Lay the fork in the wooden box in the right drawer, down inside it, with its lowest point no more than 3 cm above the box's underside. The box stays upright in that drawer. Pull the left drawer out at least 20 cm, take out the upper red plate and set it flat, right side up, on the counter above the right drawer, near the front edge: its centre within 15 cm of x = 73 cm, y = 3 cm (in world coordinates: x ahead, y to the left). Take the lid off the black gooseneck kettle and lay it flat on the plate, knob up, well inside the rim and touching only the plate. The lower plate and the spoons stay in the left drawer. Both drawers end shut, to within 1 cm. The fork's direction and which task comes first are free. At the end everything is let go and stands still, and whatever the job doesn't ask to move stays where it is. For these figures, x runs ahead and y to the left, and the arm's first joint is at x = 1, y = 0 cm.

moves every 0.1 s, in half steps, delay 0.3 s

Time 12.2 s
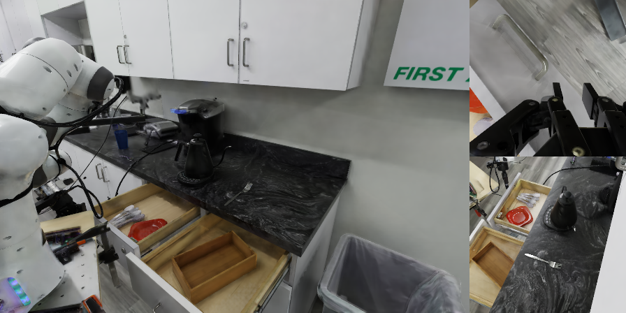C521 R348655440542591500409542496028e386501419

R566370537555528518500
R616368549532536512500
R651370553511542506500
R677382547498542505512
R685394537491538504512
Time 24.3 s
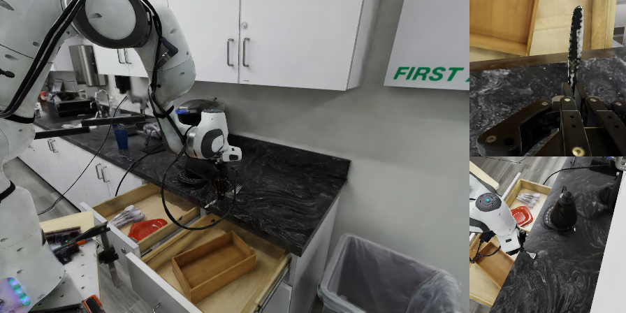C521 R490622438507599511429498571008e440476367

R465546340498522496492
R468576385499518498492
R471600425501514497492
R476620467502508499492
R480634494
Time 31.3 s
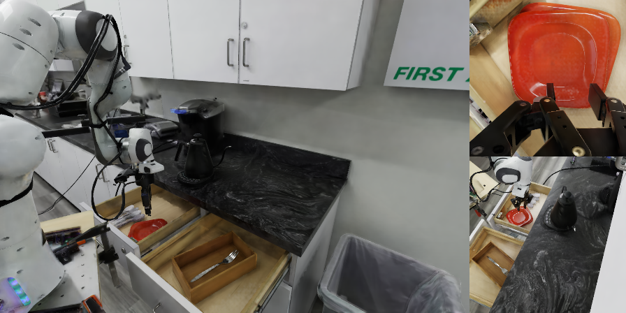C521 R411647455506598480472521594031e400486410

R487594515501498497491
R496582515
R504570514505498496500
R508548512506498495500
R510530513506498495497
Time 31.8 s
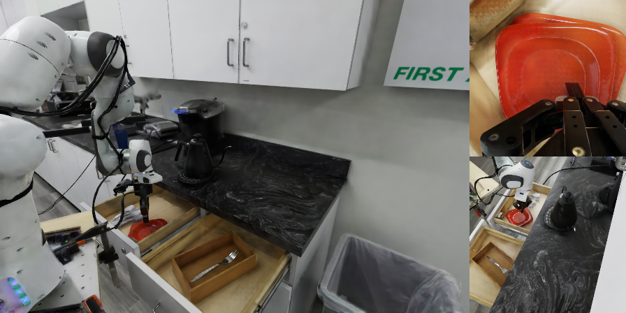C521 R407661455505597476470525592003e400495416

R508516512506498495497
R508508512506498495497
R500506520506498495500
R493506528506498495500
R487506533505498496500
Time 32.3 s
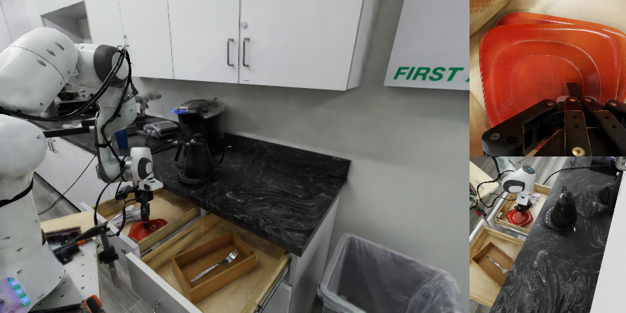C521 R407667455505597476471525592000e400501418

R484506536
R490506525
R495508513
R499508503
R502506499
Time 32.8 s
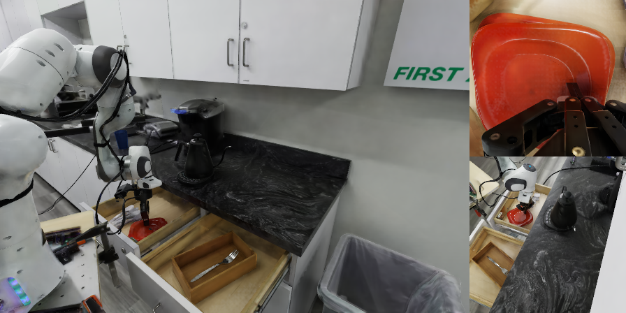C521 R405666460506598479470522593000e398502419

R503494496
R502480495
R504468494
R505456491
R504458489
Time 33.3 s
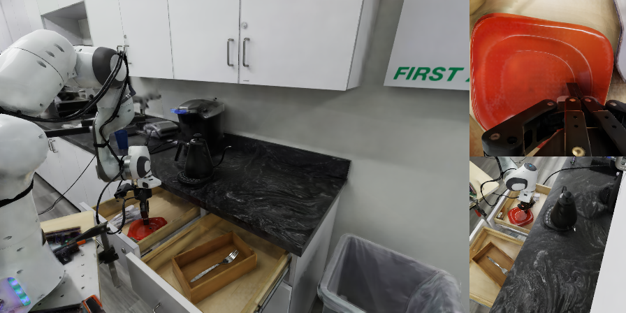C521 R404667461506598479470522593000e397502419

R502464486
R500472482
R500478480
R506484493497500499540
R511488508499500498540
R517494523500500500540
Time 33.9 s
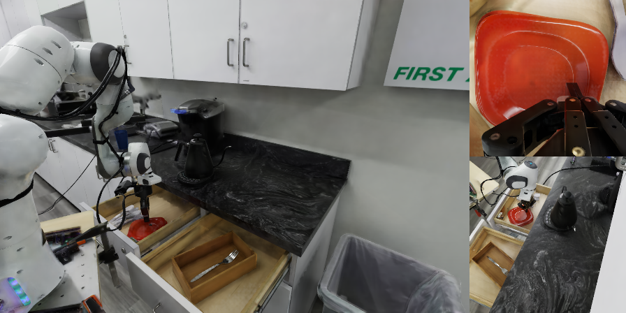C521 R405663461506597478470523593001e397499418

R521500530500500500539
R522506538500500500530
R524508542500498500521
R518512534501498502511
R512516525
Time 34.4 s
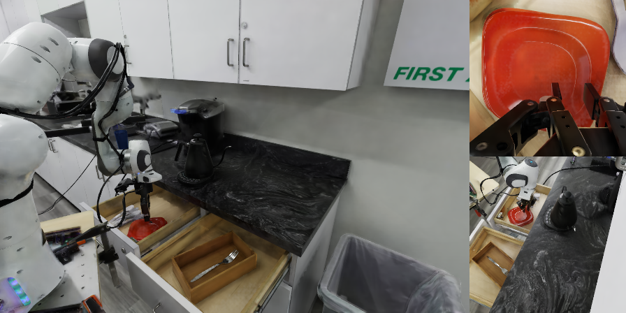C521 R407660463507597478472523593044e398498417

R508528516
R508538512
R507546510
R508550512
R507552514
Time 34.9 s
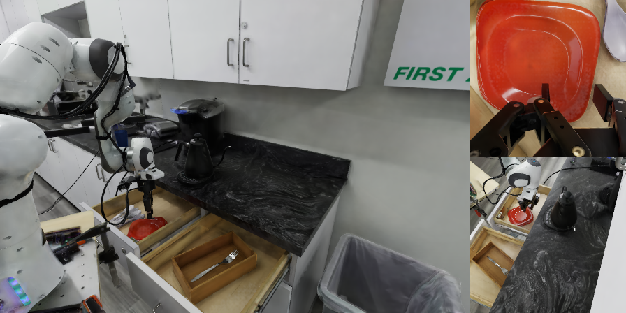C521 R408660465508597478472523593050e398498417

R508552516
R508544518
R508536518504496503500
R508530521505496502500
R508528521505496502500
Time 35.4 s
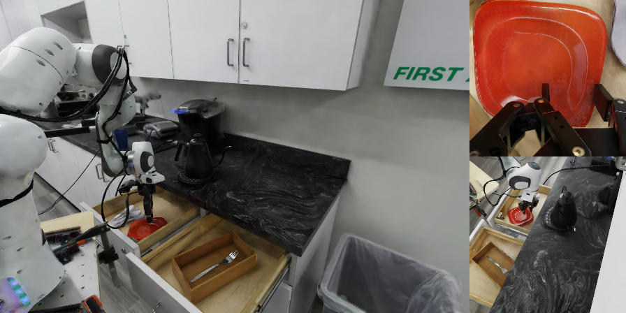C521 R408664463507597476472525593050e398501419

R508526521505496502500
R507526519505496502500
R506524517505496502500
R503520512
R503512507
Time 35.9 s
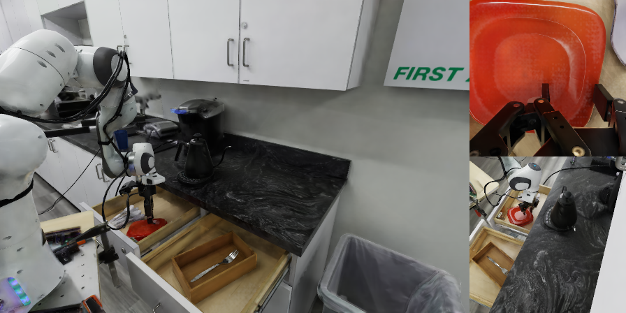C521 R409665464507597477472524593050e399503419

R502504504
hold
hold
hold
hold
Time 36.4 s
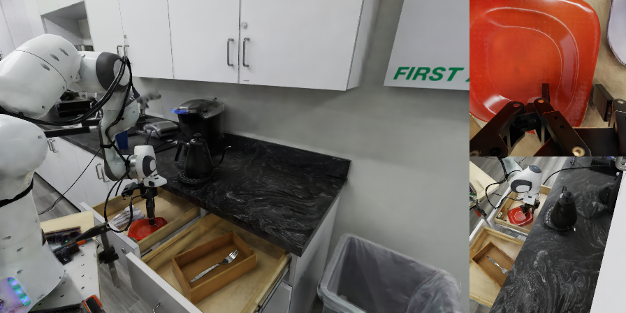C521 R409668466507597479470523593050e399505420

R497502499500512500492
R497504499500524500492
R499506498498522501495
R498510496498518501500
R497510495497516499500
R500500500500500500500
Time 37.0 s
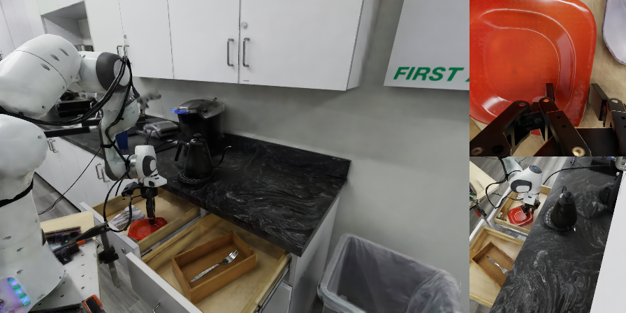C521 R409668467506598479474522594042e399505420

R500500500500500500500
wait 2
R501504497499506498500
R500506496497510499500
R500506496497510499500
R500506496497510499500
R499506494497510499460
R499506494497508499460
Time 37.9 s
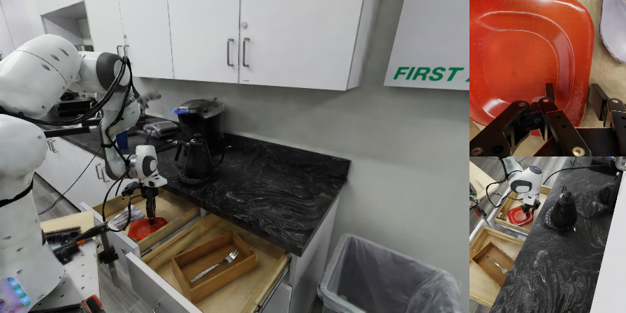C521 R409668467505598479476522595043e399506420

R499506494497508499460
R498506492497506499469
R498506490497506499470
R498506490496504500470
R498506490
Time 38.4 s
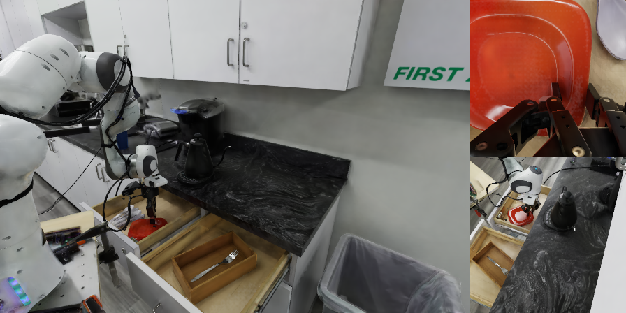C521 R410668467505598479478521595030e400506420

R498506490
R498506490
R498506490
R499486487
R497464484
R498440477
R497420466496504500473
R499404452496504500474
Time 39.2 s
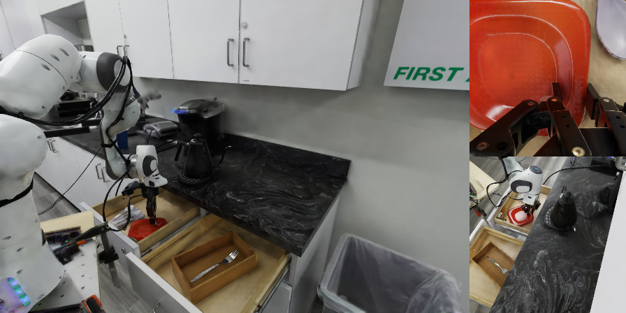C521 R410667467505598479478521595028e400504420

R498390439496504500476
R500382425496502500478
R500380416494502501481
R502384406494500501483
R504388401494500501485
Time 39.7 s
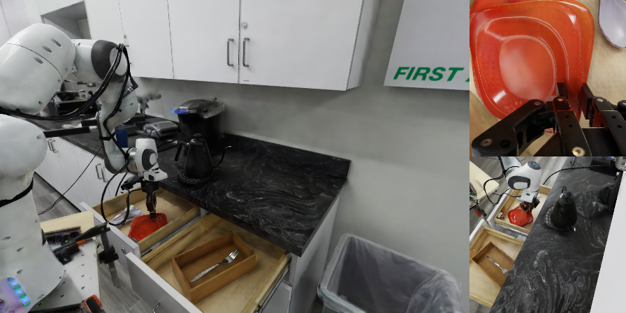C521 R411657465505598480480520596017e400496415

R507398397494498501486
R507406397496496500488
R507418402496496500489
R506430409497496499491
R504442419497496499493
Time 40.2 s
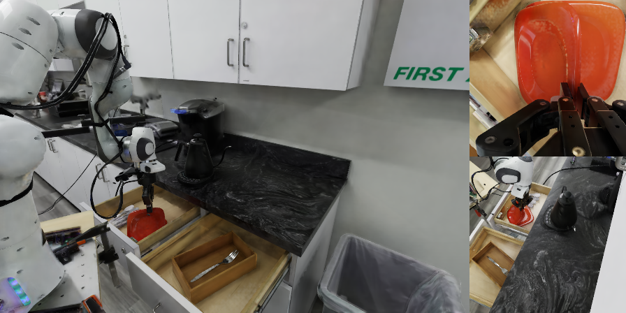C521 R413643453504598479481521596009e400482406

R504452428500496500494
R501450445
R501444460
R500420471504494498500
R498398477504494500500
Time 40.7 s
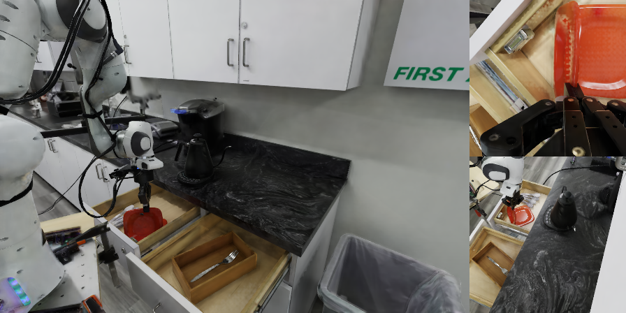C521 R415636441504597477482523596003e400473397

R498380468519496502498
R497372455532496507498
R495398452528498507498
R493430452518498505498
R488458461509498500498
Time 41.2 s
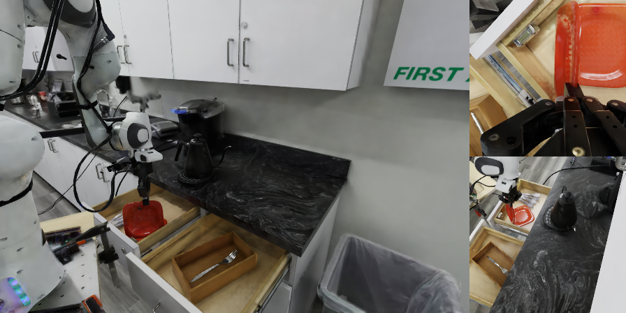C521 R417622441502599487481513597003e398465387

R484476475
R483484482
R486486484
R490486487
R493488490
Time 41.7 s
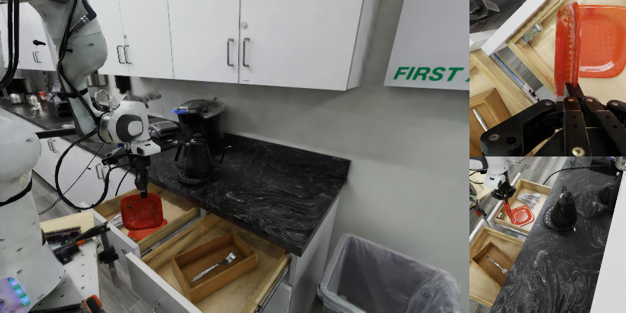C521 R417617438502600492480508598003e397459377

R497492495
R499496498
hold
hold
R501504502
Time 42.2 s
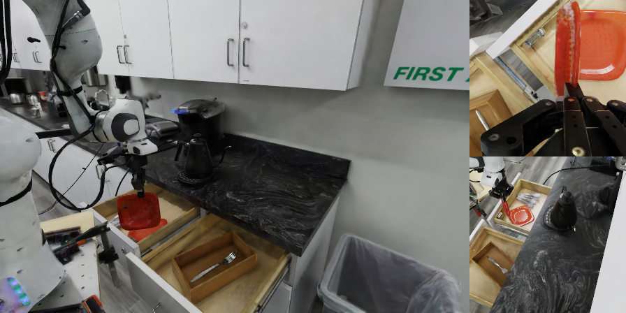C521 R415615436502600494480507598003e396458374

R501504502
R506474522506484508498
R510444540512470516498
R525404559516450519498
R536374567516438519498
R549378548495434504498
R557394528477434489498
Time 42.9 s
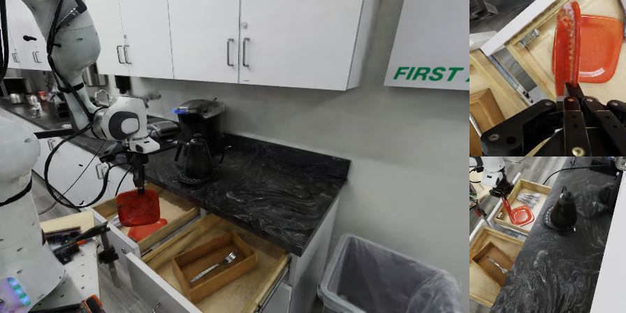C521 R417608441495600500464498593003e395456370

R569424505462438471498
R581446493453442460498
R612466494455448455498
R641478500459456451498
R674494509467464454498
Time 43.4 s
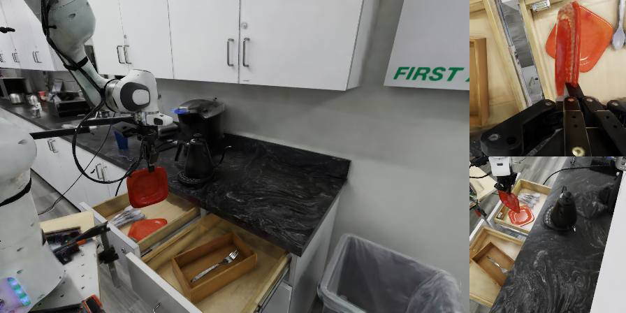C521 R426592445504599490432511572003e393454364

R697506516475468456498
R712512518480472461498
R715514521482472462498
R714514528485468463498
R714514532487466464498
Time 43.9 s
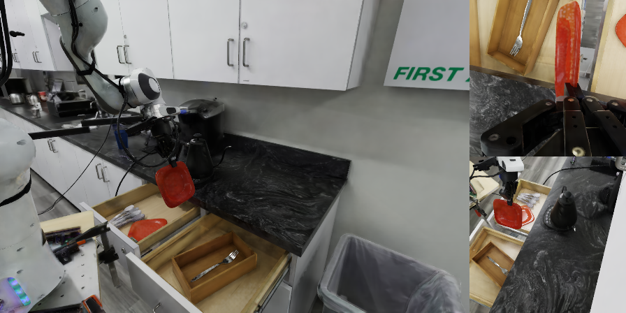C521 R457588445537590478422544545003e399457371

R713516535487466464498
R713514535487466464497
R713516535487464464497
R716516536487464464497
R695540534488468466497e584582567
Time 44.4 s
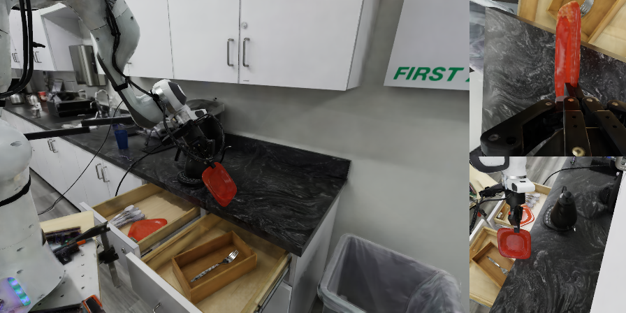C521 R490589446557580481425560528003e408463379

R673562534490472469497e586594570
R618594531496482478497
R574614530500490487497
R542604529502494490497
R531582528503496492497
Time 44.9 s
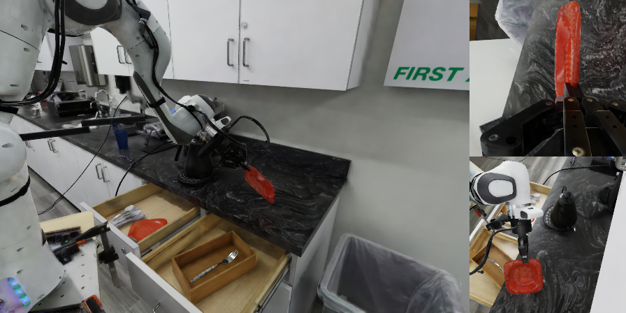C521 R520595448573568488433574509003e419473388

R530546526505498491497
R529520524504498489497
R519516522505498491514
R508526516503498492509
R501538515503498492508
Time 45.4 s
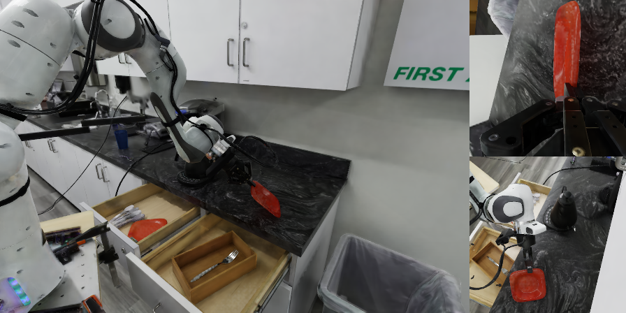C521 R523610450573567489433574508003e426483395

R497546517503498492500
R496552515503498492504
R500500500500500500505
R500500500
R504490500
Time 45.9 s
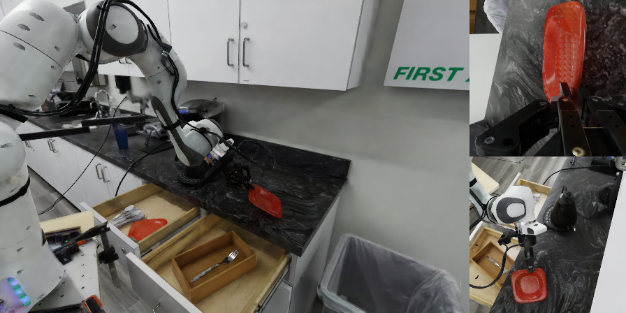C521 R520616450573567489433574508014e426485397

R506494499
R504494498
R505494497
R505512502500500496500
R507530506501498493500
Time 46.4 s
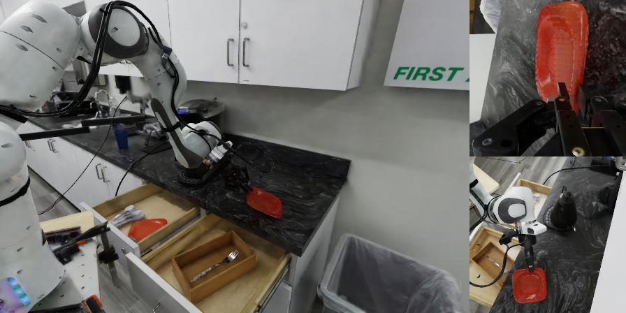C521 R519616451573568489433574508017e426486398

R507546510502498490500
R509558515503498488500
R511556519503498488500
R516550519503498488500
R521532517504498489500
R525516515504498489500
